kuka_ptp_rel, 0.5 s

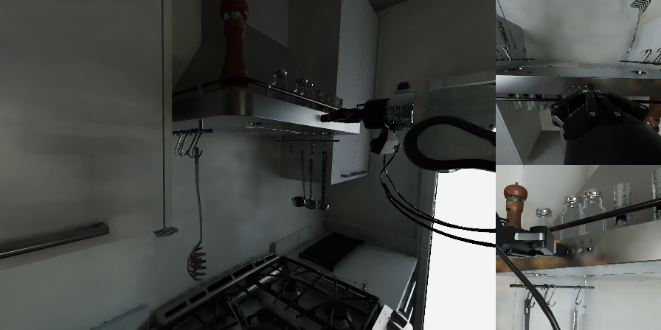R joints 8 -36 9 -114 13 169 -7, 482 186 778, 95 32 0, -32 95 0, 0. Camera -4 684 693, 89 -45 -9, -45 -89 2

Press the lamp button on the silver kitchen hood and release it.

PTP_REL {A1 0.37, A2 -2.55, A3 -0.45, A4 -1.68, A5 0.24, A6 -0.99, A7 -0.11}
GRIP(0.4)
